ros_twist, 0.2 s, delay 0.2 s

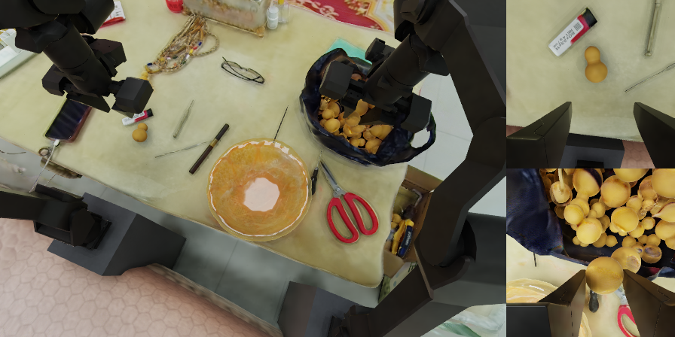R 386 -164 138, 3 17 -99, 1 -99 -17, 27. L 237 292 128, -1 0 -100, 11 -99 0, 50. Camera 49 -85 568, 35 14 -92, 36 -93 -1

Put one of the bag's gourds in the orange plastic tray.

right_twist: {linear: {x: -0.035, y: 0.021, z: -0.005}, angular: {x: -0.04, y: -0.04, z: 0.25}}
right_gripper: {position: 0.022}
left_twist: {linear: {x: 0.000, y: 0.000, z: 0.000}, angular: {x: 0.00, y: 0.00, z: 0.00}}
left_gripper: {position: 0.050}
